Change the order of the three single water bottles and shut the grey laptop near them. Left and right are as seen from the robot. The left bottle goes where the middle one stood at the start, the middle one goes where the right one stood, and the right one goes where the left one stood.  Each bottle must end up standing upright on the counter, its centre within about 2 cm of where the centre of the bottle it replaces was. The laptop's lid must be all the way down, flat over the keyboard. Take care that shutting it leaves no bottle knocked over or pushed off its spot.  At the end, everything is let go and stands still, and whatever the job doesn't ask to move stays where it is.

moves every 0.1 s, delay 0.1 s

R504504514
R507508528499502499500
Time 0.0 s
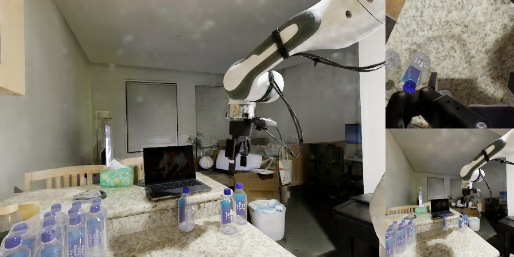C500 R539537413493600504438499421089e597449306

R508509533
R509512541499502498492
R509514546499501498492
R509515549499501498494
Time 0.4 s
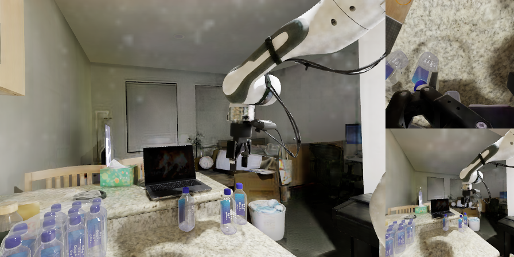C500 R542539421494600503436499423084e594448312

R506512539
R506512540499501500495
R506512542499502500495
R509512547
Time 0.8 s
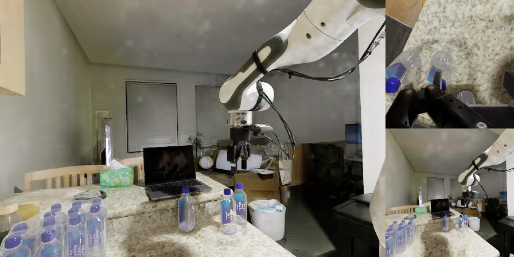C500 R545543432497600502435500424078e587447321

R507510539
R507511541499502500500
R507512543
R508513547499502499500
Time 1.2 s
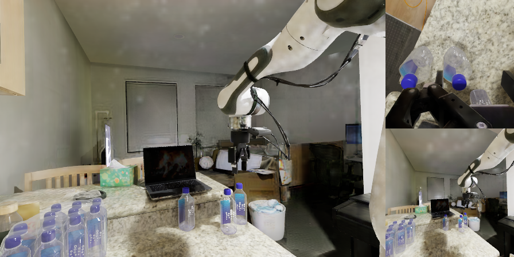C500 R548546443497600502433499426075e580448330

R507511539
R507513540499501499491
R506512540499501499491
R507511539499501500493
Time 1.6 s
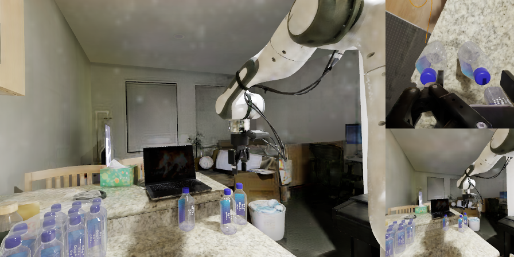C500 R551549455499600502432500427070e574450340

R507510536
R505508525498501500500
R504506521
R503504517
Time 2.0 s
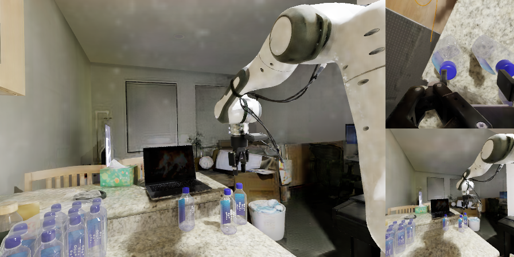C500 R553552464500600502430501428066e569454348

R502503516
R503503514
R502504512498500501500
R502504510
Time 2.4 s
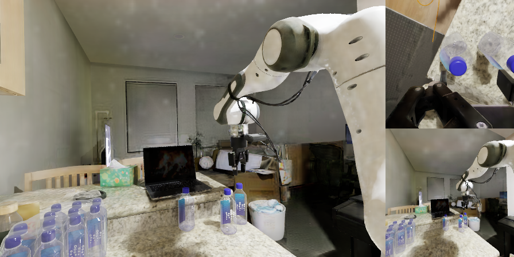C500 R554553469501600502430502429066e567456352

R502504509
R502503509
R501503507
R500502505
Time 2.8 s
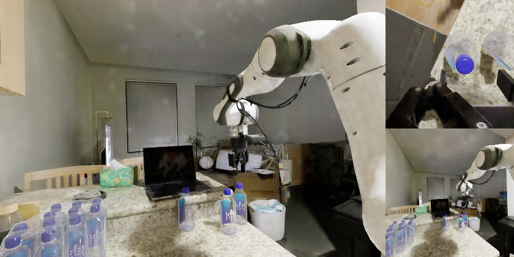C500 R555554472501600501430502429066e566458355

R499501502
hold
hold
hold
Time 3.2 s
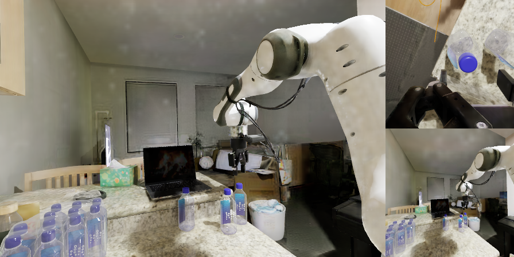C500 R555554473501600501430501429066e565458356

hold
hold
hold
hold
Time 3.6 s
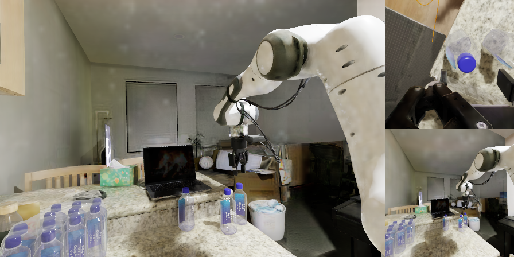C500 R555554472500600500430500429066e565459356

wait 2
R499511500
R498523501499501500500
R498534501
R498540502
R499539502
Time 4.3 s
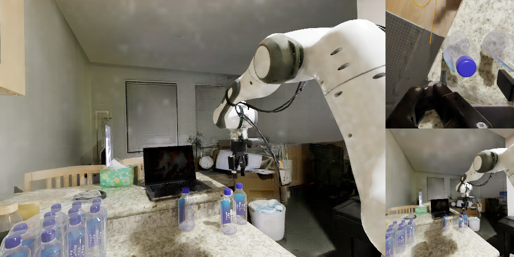C500 R554559472500600498430498429066e564460358

R499535501
R500522500
R500511500
R499503499
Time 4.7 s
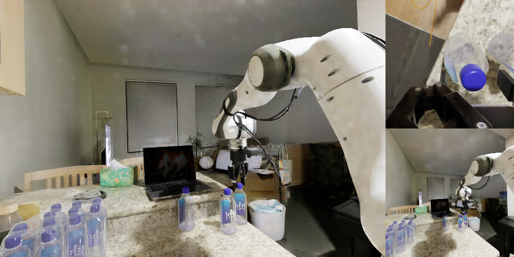C500 R554569473500600497429498429066e562463362

hold
R499500499503500501460
R499500499503500501460
R499500497502500501460
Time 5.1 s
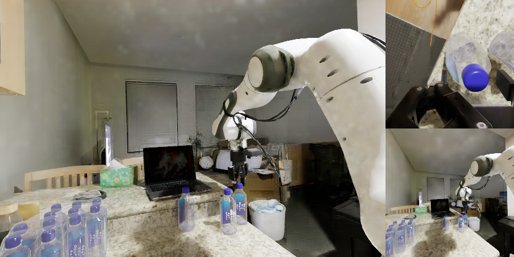C500 R554570474500600498429499429059e562463362

R499499495501500501460
R500498495500500501460
R500497497500500501466
R501488498500500500469
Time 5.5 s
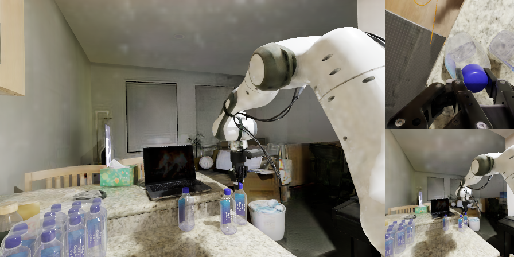C500 R554570473500600499429499429031e562462361

R501480500500500500469
R509477489500500500469
R518476476
R520482474
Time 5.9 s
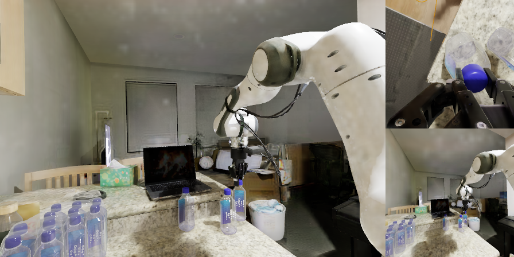C500 R554566472498600501429499429031e564460358

R523487464498499497490
R524492458498499497490
R523496456498499497490
R517497453499500497490
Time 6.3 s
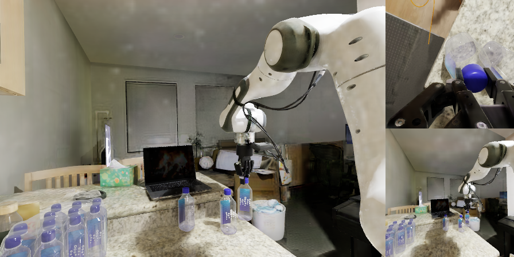C500 R559562463497600499429497429031e569455351

R510497452
R504497454501501497490
R495498455501501497490
R488498456
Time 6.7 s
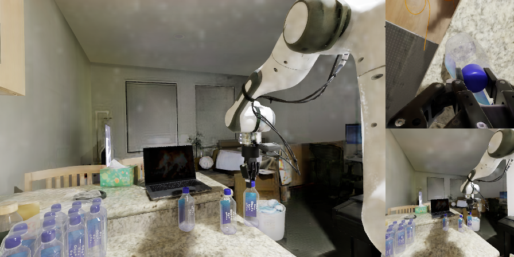C500 R561562450497600498430497428031e575450341

R485499460501502498490
R482501467501502498490
R484503474502502498490
R487505481502502497490
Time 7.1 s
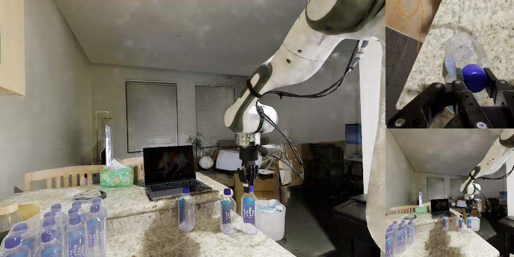C500 R554563437497600498431496428031e580448332

R491505487501502497490
R495503492501503497490
R499504498501503497490
R503505503501503497490
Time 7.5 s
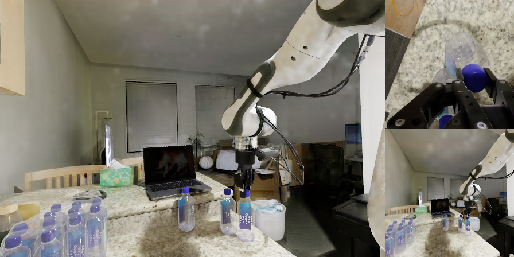C500 R549565431497600498431496428031e581447329

R505506505501502497490
R505507506501502497490
R504508507501502497490
R504509508501502496490
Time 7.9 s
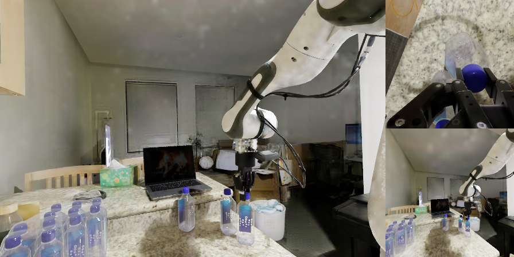C500 R549567430496600498431496428031e581447328

R504507508501502496490
R504505509501502496490
R504503510501503496490
R505502511500503496490
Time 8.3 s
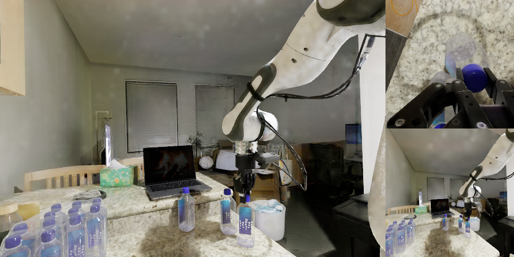C500 R549569429496600499431497428031e581447328

R505501511500502496490
R505501511500502496490
R505501511500502497490
R503500510
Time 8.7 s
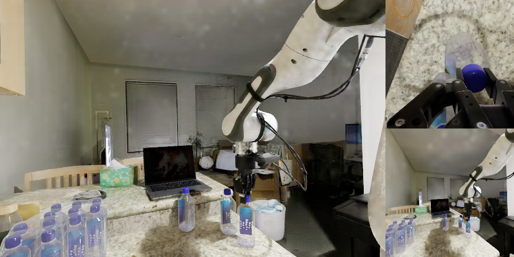C500 R549569430498600499430498428031e581447329

R503500507
R502499504
hold
R500499498
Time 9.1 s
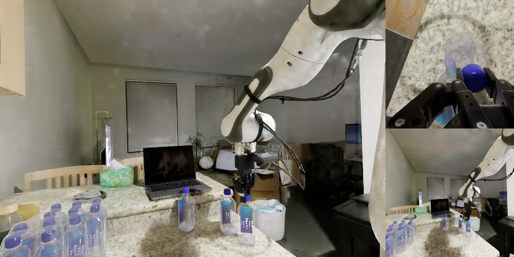C500 R550569432499600500429499429031e580448331

R500499496
R500499496
R500499497
R500498498
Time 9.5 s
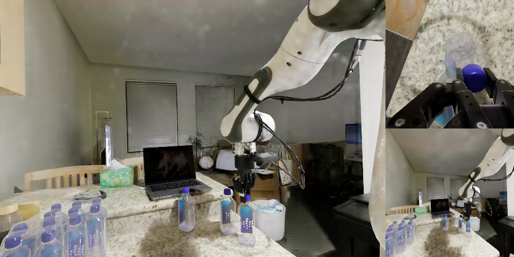C500 R550569432500600499429499429031e579448331

R500498498
R500498498
R500498499
R500498499
R500499499
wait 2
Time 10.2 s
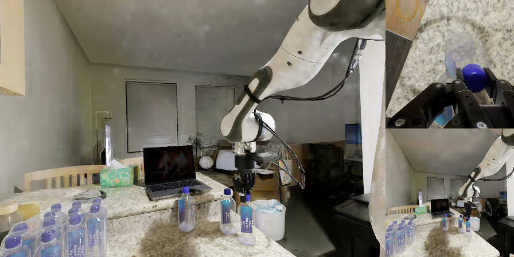C500 R550569432500600499429499429031e580448331

hold
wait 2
R500501499500500500533
R500501499500500500533
R500501499500500500533
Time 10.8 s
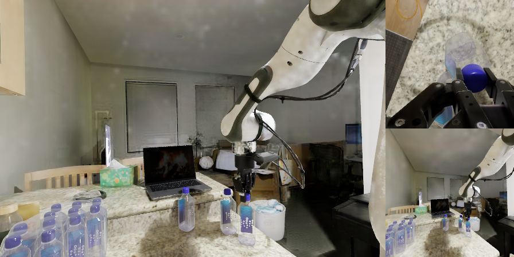C500 R550569432499600499429499429035e580448331

R500500499500500500525
R500483499500500500516
R500467500500500500507
R493461512
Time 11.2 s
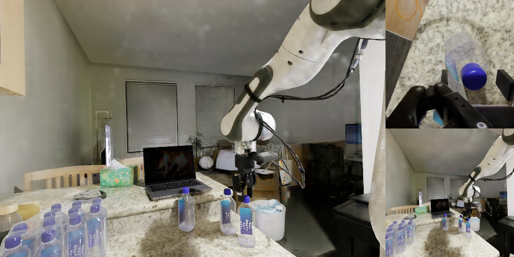C500 R550568432499600498430498429064e580448330

R485460524
R482470529
R477486535
R474499538
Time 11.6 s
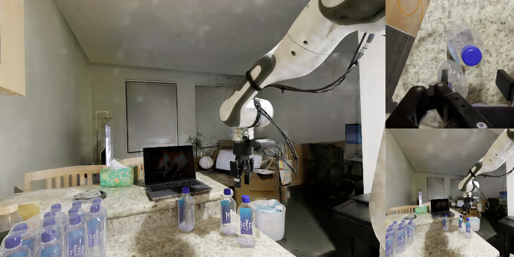C500 R548556436498600500430499429064e581447329

R472508539
R473511537
R478511529
R481512524
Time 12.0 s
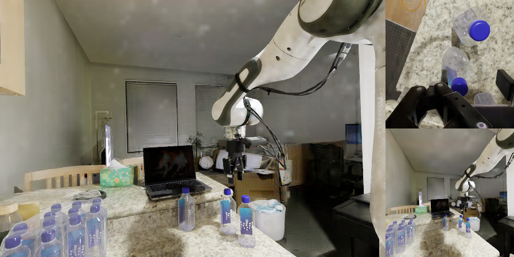C500 R543555444500600501429500429064e576449335

R483512520
R484511518
R485511516
R485511515
